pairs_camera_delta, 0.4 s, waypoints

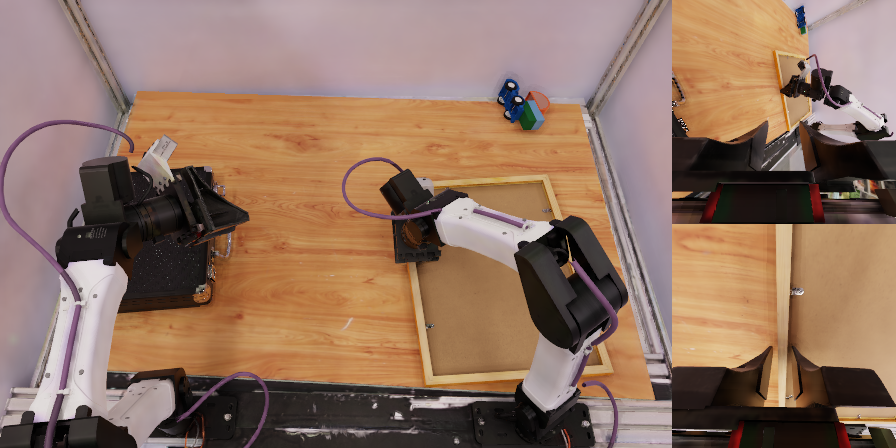R 149 67 1033, 0 16 99, 100 -6 1, 30. L -164 -8 821, 70 -28 65, 59 -28 -76, 51. Camera 950, -2 -52 -86

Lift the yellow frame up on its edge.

R: position x=-1 y=-5 z=-6 rotation rx=+0.3 ry=-1.1 rz=+1.1 grip=-30 | L: position x=+0 y=-2 z=-1 rotation rx=-0.1 ry=+0.7 rz=-0.5 grip=+1
